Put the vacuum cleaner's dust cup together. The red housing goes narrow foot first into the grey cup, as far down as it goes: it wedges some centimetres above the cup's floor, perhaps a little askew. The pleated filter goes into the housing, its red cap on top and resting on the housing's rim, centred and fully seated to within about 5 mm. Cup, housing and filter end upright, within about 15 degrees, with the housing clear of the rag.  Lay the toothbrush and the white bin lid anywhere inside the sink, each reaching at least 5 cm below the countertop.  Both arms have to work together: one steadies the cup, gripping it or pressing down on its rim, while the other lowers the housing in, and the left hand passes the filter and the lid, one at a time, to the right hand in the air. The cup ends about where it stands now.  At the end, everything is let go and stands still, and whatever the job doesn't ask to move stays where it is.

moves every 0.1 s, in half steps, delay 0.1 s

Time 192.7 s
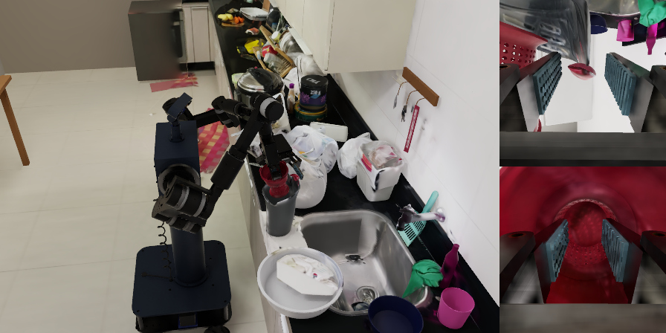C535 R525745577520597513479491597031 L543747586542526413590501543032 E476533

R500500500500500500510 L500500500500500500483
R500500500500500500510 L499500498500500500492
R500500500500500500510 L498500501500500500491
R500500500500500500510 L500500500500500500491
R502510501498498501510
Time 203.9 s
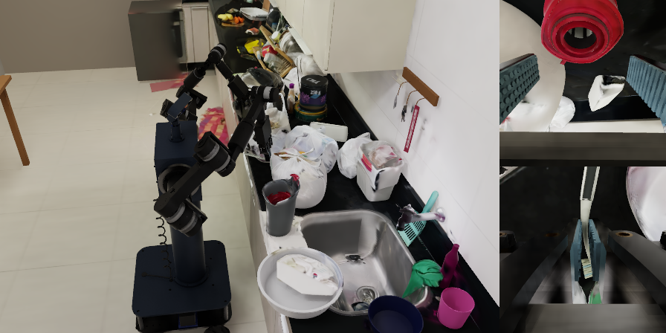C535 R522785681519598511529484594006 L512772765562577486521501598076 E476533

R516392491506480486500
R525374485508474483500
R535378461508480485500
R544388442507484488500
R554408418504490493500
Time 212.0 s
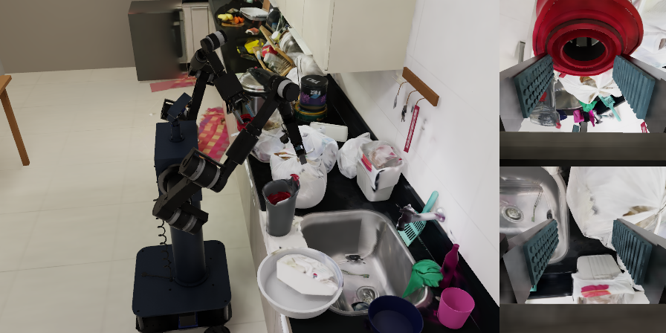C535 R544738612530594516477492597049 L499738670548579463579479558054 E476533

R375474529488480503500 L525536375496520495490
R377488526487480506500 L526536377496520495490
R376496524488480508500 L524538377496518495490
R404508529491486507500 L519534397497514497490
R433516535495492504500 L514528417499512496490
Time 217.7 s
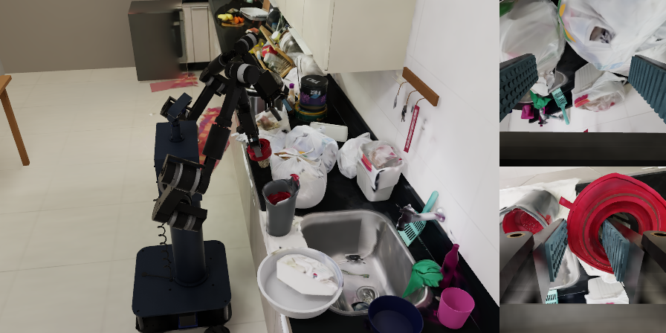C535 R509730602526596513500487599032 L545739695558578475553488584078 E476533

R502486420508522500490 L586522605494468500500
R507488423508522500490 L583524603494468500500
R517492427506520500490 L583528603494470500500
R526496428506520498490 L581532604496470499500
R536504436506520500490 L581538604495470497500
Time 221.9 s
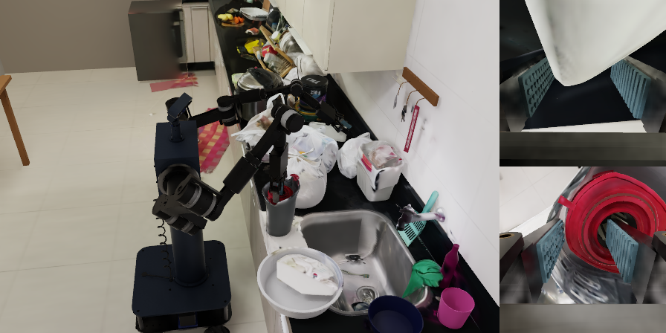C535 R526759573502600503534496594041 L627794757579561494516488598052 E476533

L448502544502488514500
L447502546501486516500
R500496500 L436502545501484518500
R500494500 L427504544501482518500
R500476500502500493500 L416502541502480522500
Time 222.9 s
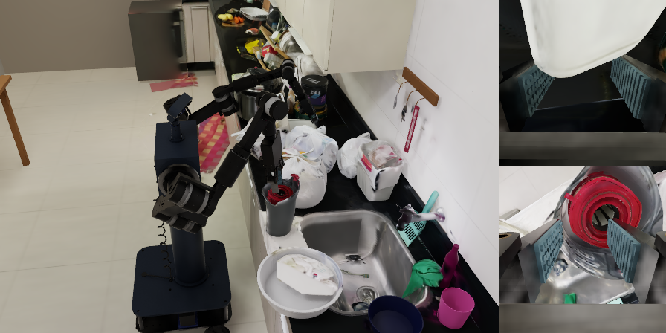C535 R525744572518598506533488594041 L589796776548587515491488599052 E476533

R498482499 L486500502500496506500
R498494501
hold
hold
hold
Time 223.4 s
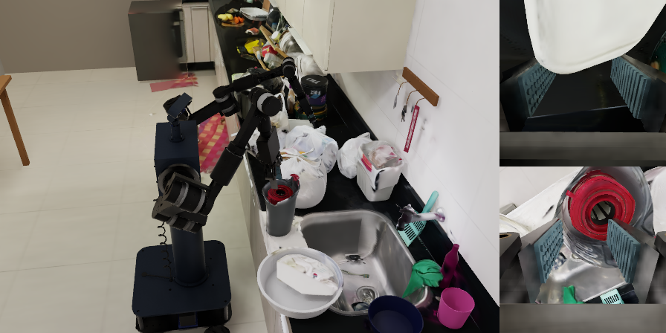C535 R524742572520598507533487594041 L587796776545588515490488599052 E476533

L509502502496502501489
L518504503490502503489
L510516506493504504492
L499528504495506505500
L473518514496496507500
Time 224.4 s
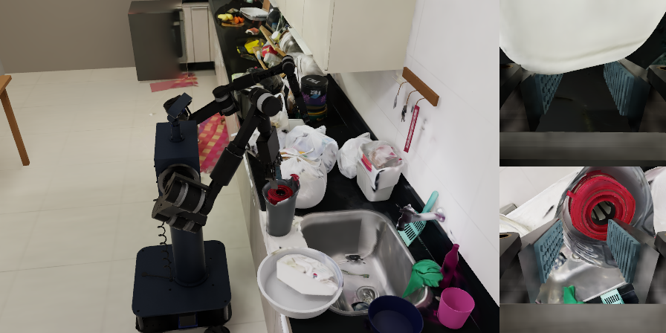C535 R524742572520598507533487594041 L573800782529595512482493598039 E476533

L412502506504486520500
L404502500507486519500
L404502492504490513500
L406500485500494508500
L407500479493498504500
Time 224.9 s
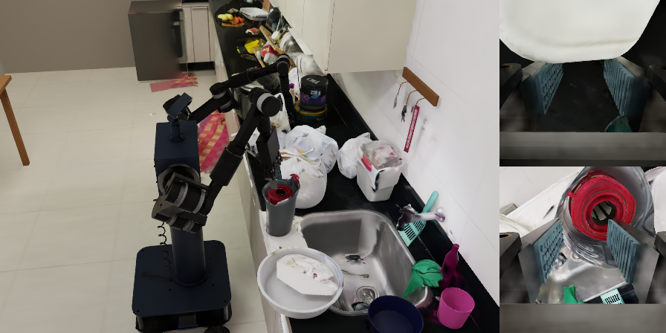C535 R524742572520598507533487594041 L548801780514597518472486595039 E476533

L407498472488502503500
L413496473484506502500
L423496470481508499500
L446498480485504498500
L468498488489504499500
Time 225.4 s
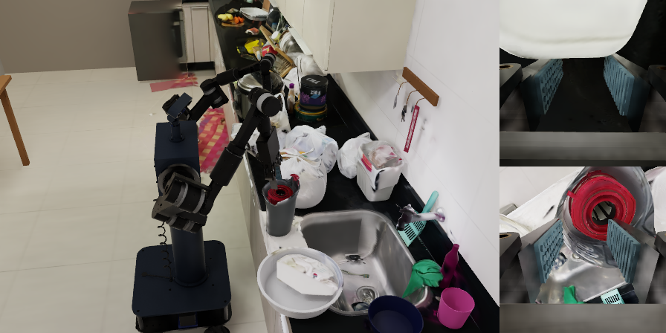C535 R524742572520598507533487594041 L526800772513599504477499597039 E476533

L486498494494502500500
hold
hold
hold
L502490501
L504478501
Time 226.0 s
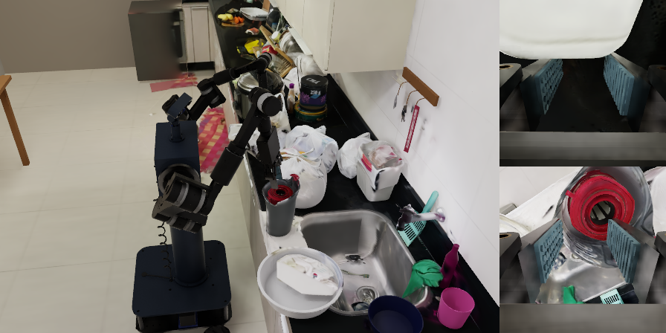C535 R524742572520598507533487594041 L525799772513599501477502597039 E476533

L504452501
L504430499498498501500
L468426490482490503500
L434428481470482504500
L404440484457476510500
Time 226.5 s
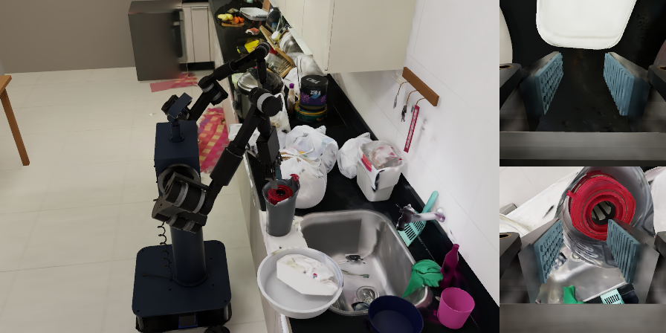C535 R524742572520598507533487593041 L519782770512599490470513595039 E476533

L382452488446474515500
L376470502440474517500
L374482511439474520500
L381496521437476520500
L387506528435478521500
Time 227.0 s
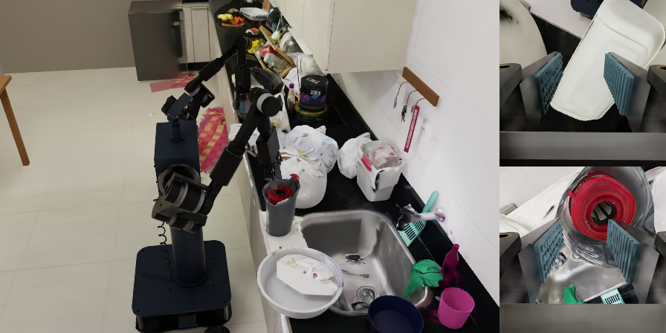C535 R524742572520598507533487593041 L486774770504581441444551565039 E476533

L398516529436478523500
L409524532436478524500
L421538531438478530500
L432548530437480535500
L450558529440484538500
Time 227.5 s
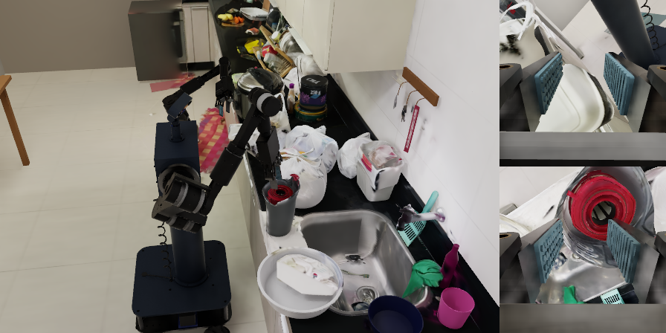C535 R524742572520598507533487594041 L462783778504534406421558518039 E476533

L466564528443486541500
L491572521444486545500
L511578518444488545500
L525578509443490541500
L536574502444492536500
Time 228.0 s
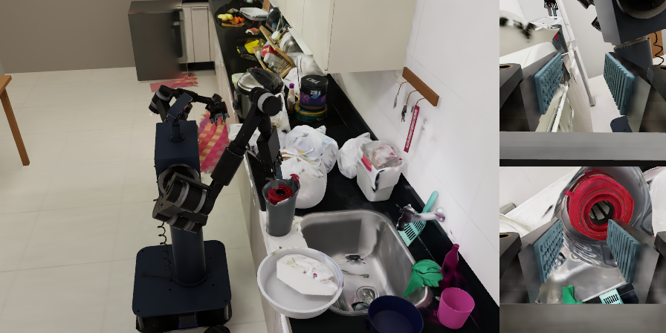C535 R525742572520598507532487594041 L461801784513484402404524483039 E476533

L535562499452494530500
L532548495462496521500
L524532495475496513500
L513520496486498508500
L506508500493500504500
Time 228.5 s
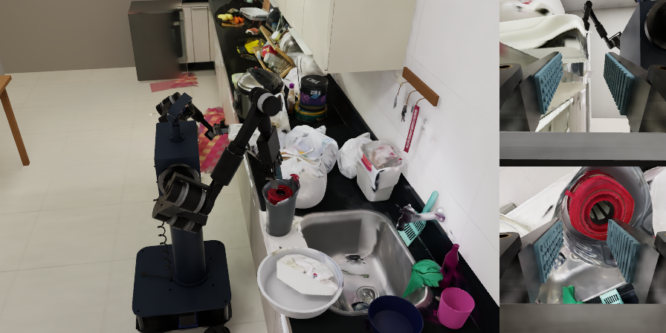C535 R524742572520598507533487594041 L468813783522459412403501475039 E476533

hold
hold
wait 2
L503496487500500500493
L503490474500500500493
L507482452500500500495
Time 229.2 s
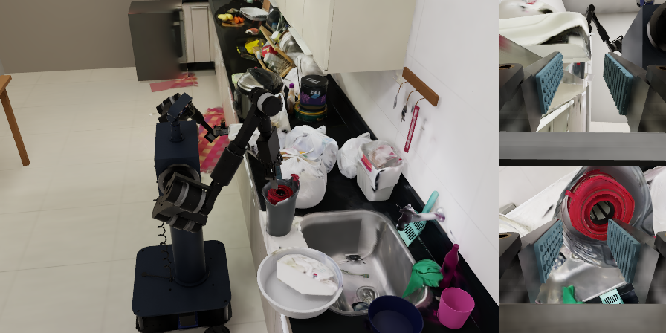C535 R524742572520598507533487594041 L469812781522457412403499476031 E476533

L509474435
L509474437
L509476450
L506478463
L506484476
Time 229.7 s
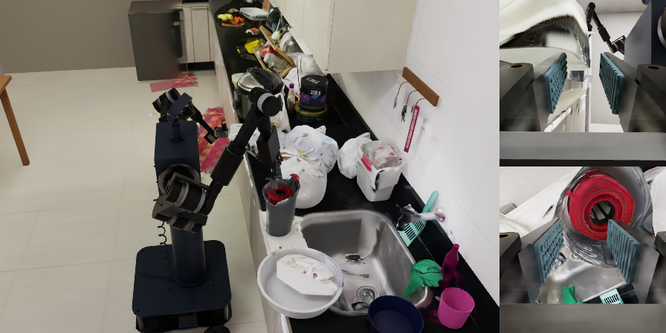C535 R524742572520598507533487594041 L472806766522457412403499475031 E476533

L503492489
hold
hold
hold
L500500500500500500469
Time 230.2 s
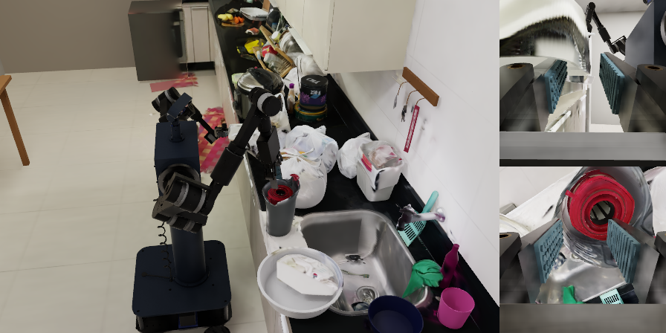C535 R524742572520598507533487594041 L472805765522457412403499475031 E476533

L500500500500500500469
L500500500500500500481
L500500500500500500495
hold
hold
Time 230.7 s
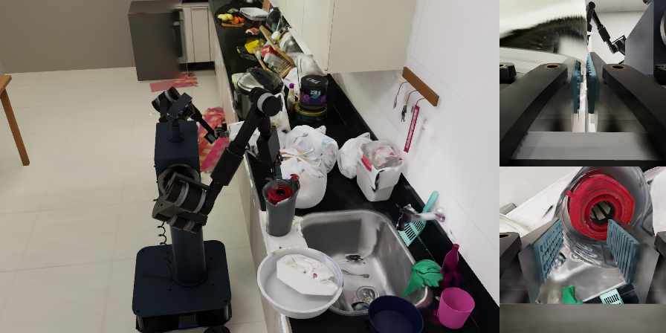C535 R524742572520598507533487594041 L472805765522457412403499476005 E476533

R501500502500502500500 L499490496
R502500501502504499500 L496480493
R504498505504508499500 L490456486501502498496
R503496510506512500500 L487436477
R504492513508516500500 L484424480511496487496
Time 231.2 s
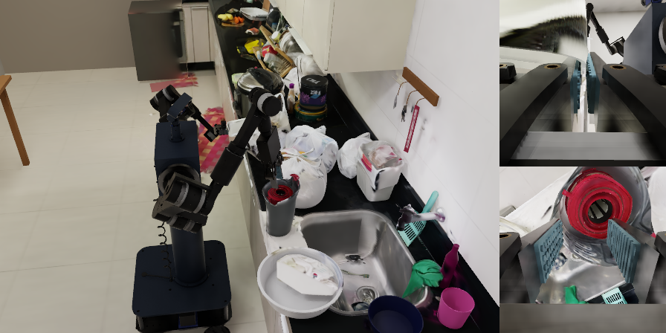C535 R525742573521597508538484591041 L470796761521458412403500477005 E476533

R504492515510520499500 L483420484520492476496
R505492517514526498500 L487420497531486462496
R506488521516528498500 L491422507539484454496
R507488523516530500500 L501422512542486451496
R507488525516534500500 L508424514542486449496
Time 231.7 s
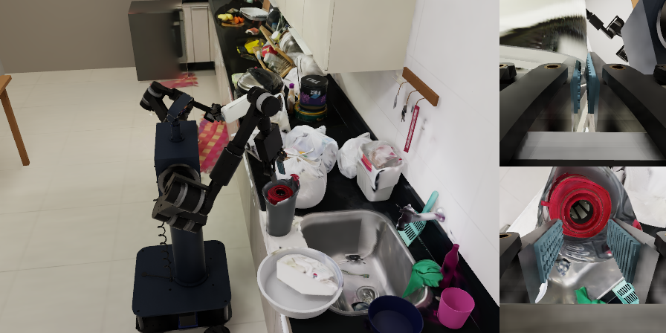C535 R527739578525596515559473576041 L468775760519478404413541473005 E476533

R507486525517536501500 L521424515541490447496
R507486525517536501500 L533426514541494447496
R505488526515534502500 L544434502542502449496
R506488523516534504500 L550440494544506450496
R507488525516536504500 L549446474542508449496
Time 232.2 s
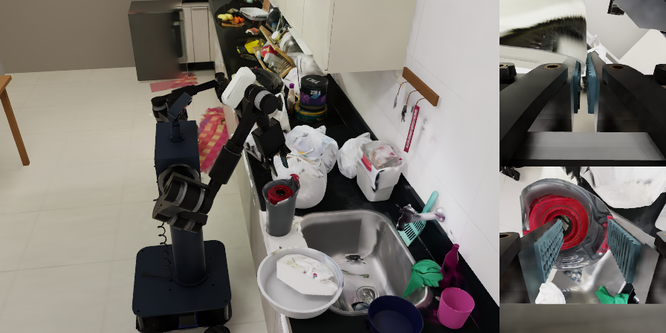C535 R528736585529594520581465547041 L477757762519508402445583496005 E476533

R505486526516536504500 L548452455539510447496
R505486524516536504500 L552448442534508445496
R506488523516536504500 L556444434527508442496
R506488523516534504500 L561450423527510441496
R505488524516534506500 L569458412527510442496
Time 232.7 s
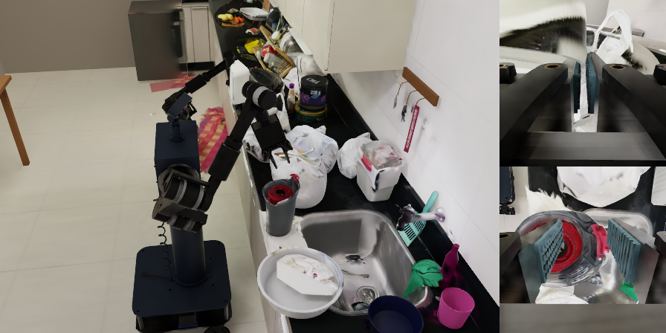C535 R530732591533592523593464510041 L492743747521527406497596527005 E476533

R505488524516536506500 L574466402526512443496
R505488526514536506500 L577474397526512443496
R505486524514536506500 L577478395526512445496
R505486524516536506500 L576478393526514445496
R505488524516534504500 L577478391524514445496
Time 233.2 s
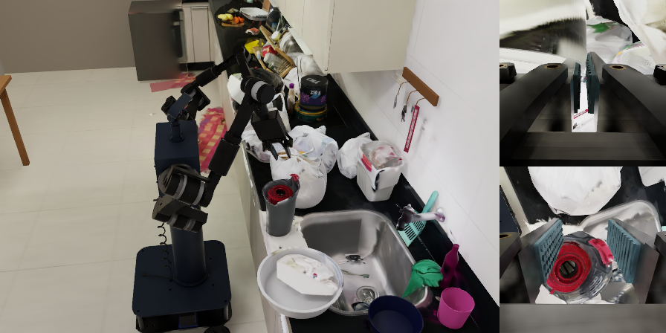C535 R531729597536590525592472472041 L513735720529536411551573546005 E476533

R505488524516534504500 L577478391524514445496
R505488524516536506500 L576480392524512444496
R505488524516536506500 L575482390524512444496
R506488523516534506500 L573482388524512445496
R506488523516534506500 L572484386524512445496
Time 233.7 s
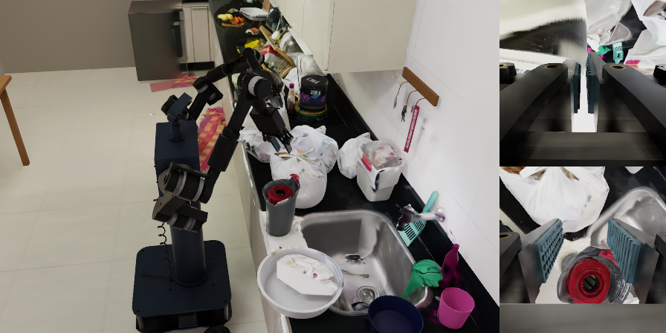C535 R533726604540588526578483439041 L535729691539537416584523549005 E476533

R505488524516536504500 L570486387523512448496
R505488524516536504500 L566484386521512450496
R504490522514532504500 L556488387515510465496
R503490520514528504500 L545492388509506481496
R503490518512524505500 L540494389506502490496
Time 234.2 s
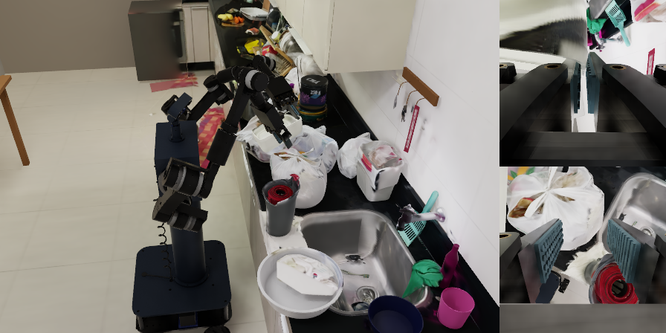C535 R534723609544586525554497416041 L552725662546534418589481542005 E476533

R502492516509522504500 L536494390
R501496512509518502500 L527496403
R502496508507514502500 L522498417
R502496506504510501500 L515498444
R502498506 L509500464
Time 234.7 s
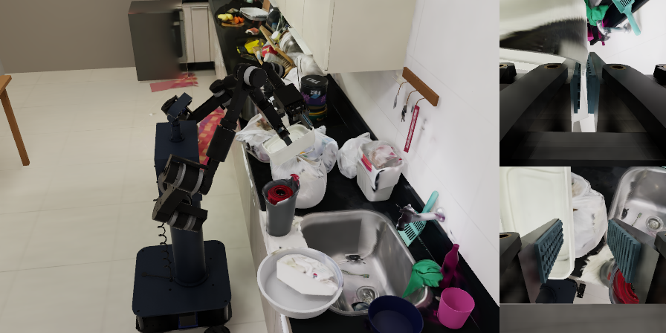C535 R534721612545586524541504409041 L560723639546534418589479541005 E476533

L503500482
L498502494
hold
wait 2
R503508503502500501500
R506518507506500500500
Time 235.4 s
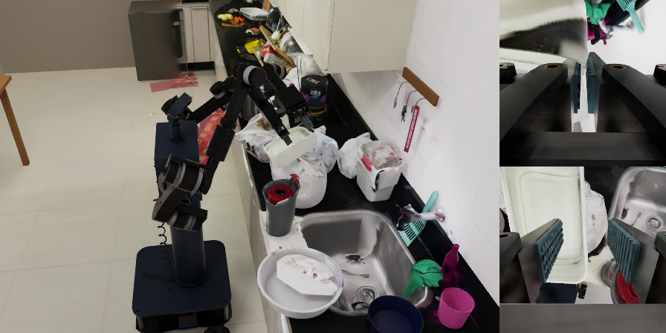C535 R535721612546585525540505409041 L560723637546534418589479541005 E476533

R516536512510498497500
R522552519513496494500
R523552516512496497500
R521546515506496498500
R516532512
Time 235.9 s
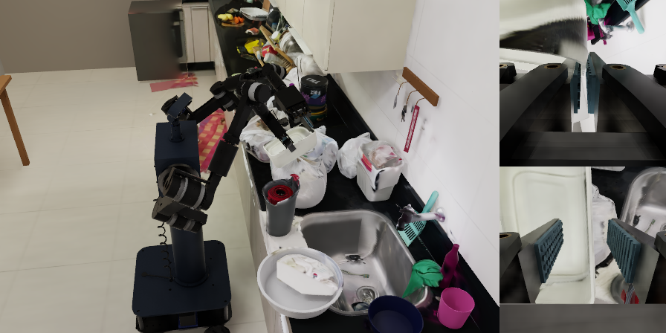C535 R540733617548581533543511411041 L560723637546534418589479541005 E476533

R512522507
R507510504
hold
hold
hold
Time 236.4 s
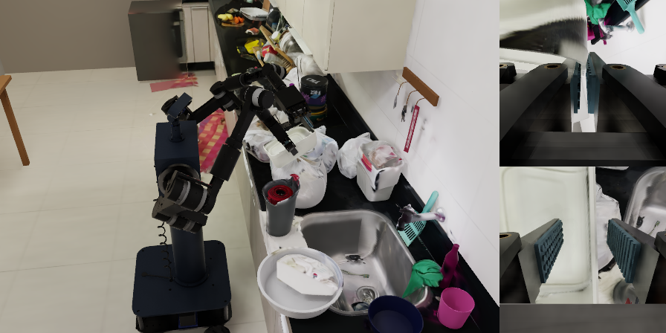C535 R541736618547581534543512411041 L560723637546534418589479541005 E476533

R501502496500502500460
R504502491502502499460
R503500495500500500471
R500500500500500500491
R501500502501500502495
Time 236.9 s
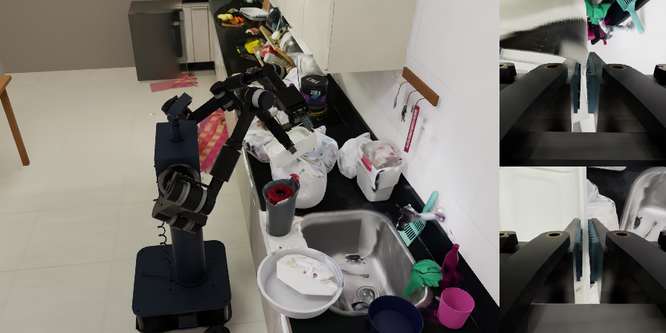C535 R542736617548581533543511411005 L561723637546534418589479541005 E476533

R500500500502500501495
hold
hold
hold
hold
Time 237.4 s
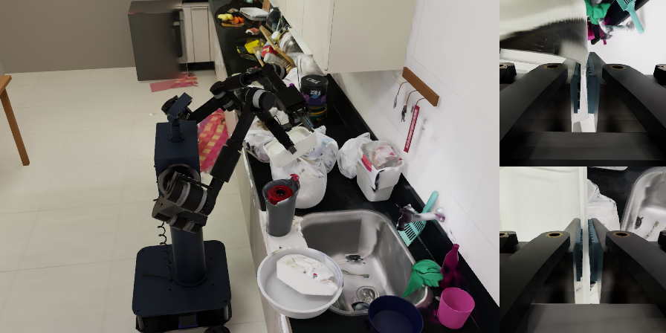C535 R542736617548581534544512411005 L561723637546534418589479541005 E476533

L502500499500502500522
L502500499500502500522
L500500500500500500519
hold
hold
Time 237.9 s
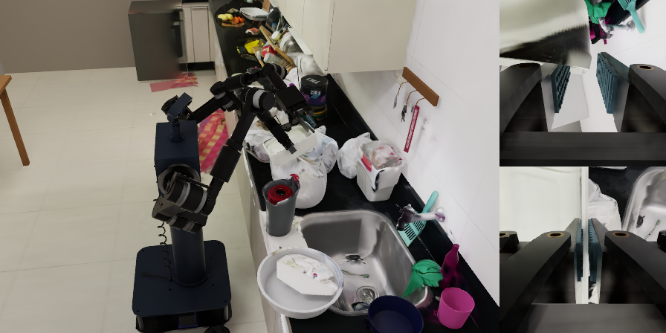C535 R542736617547581534543513411004 L561723637546534418589480541025 E476533

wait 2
L494496510
L489492520
L477482544
L467472566
R506498498 L462464577
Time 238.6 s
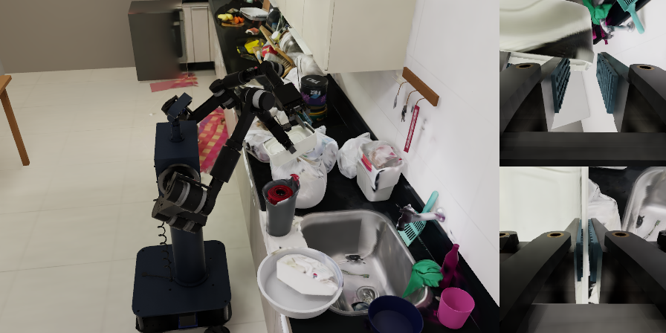C535 R542736617547581534543513411004 L556720645545534418589479540025 E476533

R513496496500502500496 L459464582
R536494488503506497496 L469472565
R555490482507508496496 L482480545
R583490470511512495496 L490490524
R603492459511516495496 L498498507
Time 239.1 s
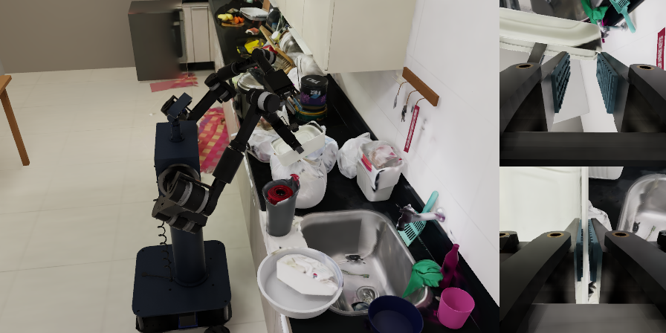C535 R554734613552578535538516409004 L548714659546534418589479541025 E476533

R610510442507516496496
R611526431505516496496
R602546427502516499496
R596562427496512501496
R588578427492510502496
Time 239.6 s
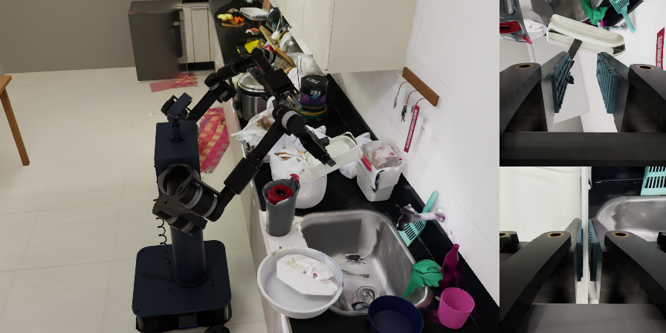C535 R583742595559576530526517405004 L548714659546534418589479541025 E476533

R580586430490510503496
R572594430488510503496
R566604432487510506496
R556608432486508508496
R547610433484506509496
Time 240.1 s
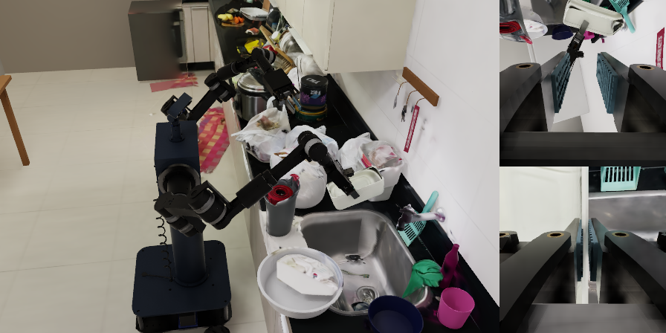C535 R602768576557580516517507402004 L548714659546534418589479541025 E476533

R536614429484506511496
R525616428485506513496
R515618429485504515496
R507620429483504515496
R499620430484504517496
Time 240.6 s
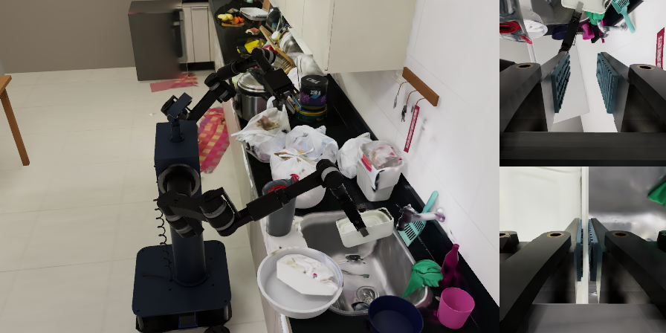C535 R608799557548588500513493401004 L548714659546534418589479541025 E476533

R493622431485502519496
R488622435485502519496
R484622436486502516496
R484616451489502513496
R486608465491502511496
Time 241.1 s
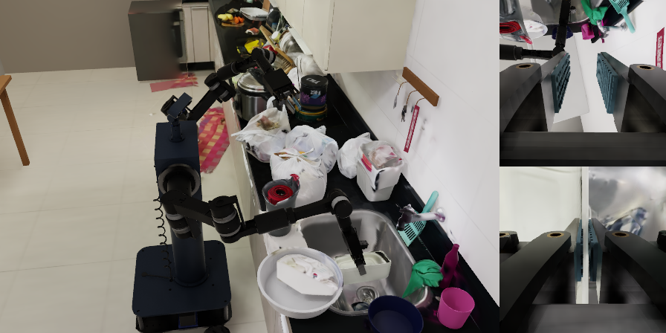C535 R605830540534593488513482402004 L548714659546534418589479541025 E476533

R491590484495500505496
R495572495
R498548499
R500528500
R498514501
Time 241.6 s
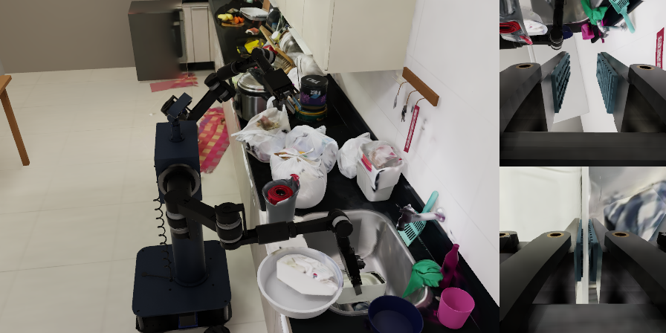C535 R604847538532594486514481403004 L548714659546534418589479541025 E476533

R498504501
hold
hold
R500500500500500500526
R500500500500500500526
R500500500500500500523
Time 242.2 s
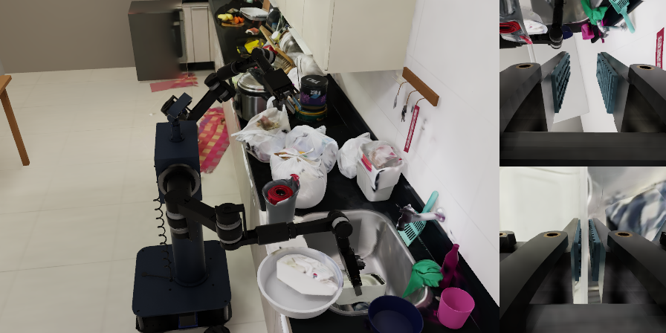C535 R604848538532594486514481403023 L548714659546534418589479541025 E476533

R500500500500500500506
hold
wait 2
R496488501
R493478504
R485448506
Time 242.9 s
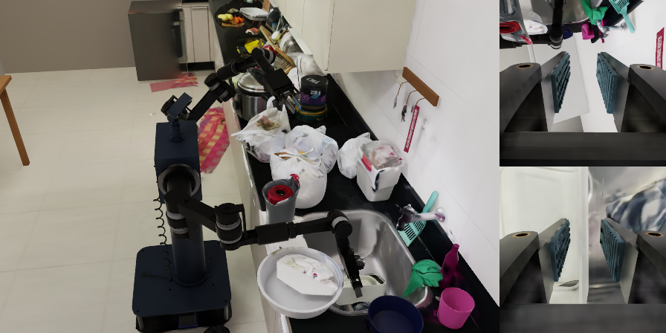C535 R603846539532594486514481403028 L548714659546534418589479541025 E476533

R477424508
R477396508
R479378506
R485390504
R487408506
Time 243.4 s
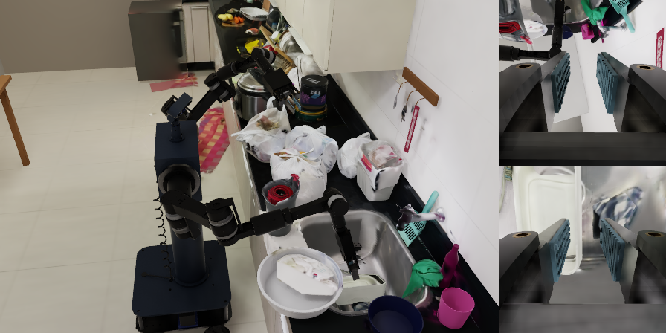C535 R598820540532594485513480403028 L548714659546534418589479541025 E476533

R493438504
R497462503
R498484501
R500496500
hold
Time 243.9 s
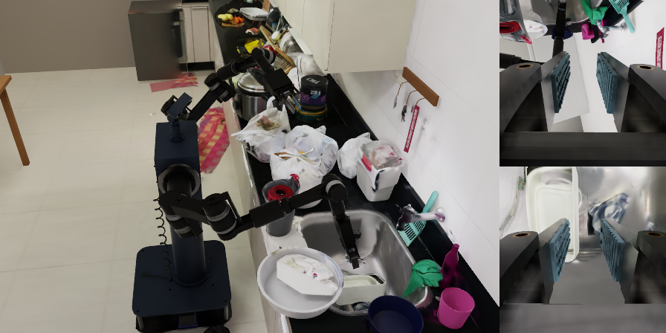C535 R596811540532594485513480403028 L548714659546534418589479541025 E476533

hold
hold
hold
hold
hold
